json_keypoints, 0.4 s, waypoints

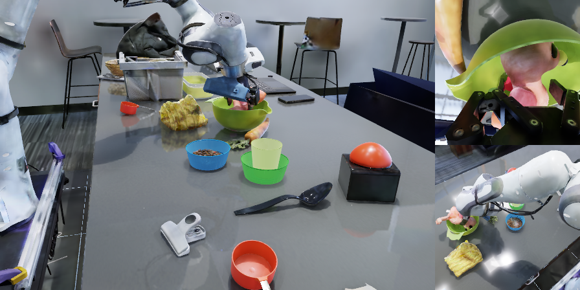R 661 274 79, 29 45 -84, -72 68 12, 70. Camera 265 -880 435, 25 89 -38, 96 -26 1
{"arm": {"points": [626.3, 219.5, 179.8, 693.4, 243.3, 73.3, 628.7, 304.5, 84.0]}}

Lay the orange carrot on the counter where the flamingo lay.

{"arm": {"points": [603.3, 163.1, 238.1, 669.0, 179.0, 129.2, 607.3, 243.7, 138.6]}}
